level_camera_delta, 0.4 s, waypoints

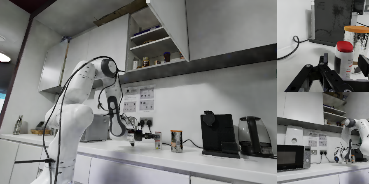R 144 44 986, 100 1 -6, -6 0 -100, 60. Camera 131, -1 -27 96, 100 -4 0

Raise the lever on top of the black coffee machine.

R468486503501501499501
